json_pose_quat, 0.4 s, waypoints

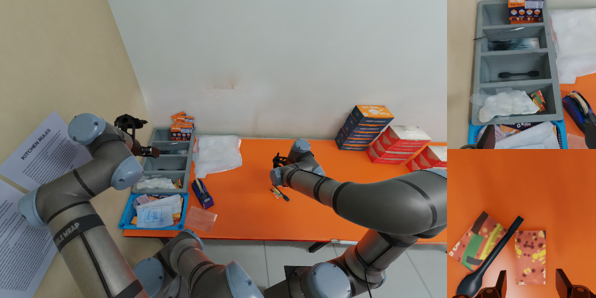R 493 -297 45, 0 0 -100, 95 -30 0, 54. L 374 361 409, 46 -3 -89, -2 -100 2, 88. Camera -80 46 975, 66 1 -75, 2 -100 0
{"right": {"position": [0.493, -0.297, 0.045], "rotation": [0.002, 0.807, 0.591, 0.001], "gripper": 0.054}, "left": {"position": [0.374, 0.361, 0.409], "rotation": [0.013, 0.972, -0.009, 0.235], "gripper": 0.088}}

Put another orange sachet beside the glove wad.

{"right": {"position": [0.493, -0.300, 0.012], "rotation": [0.003, 0.807, 0.590, 0.001]}}
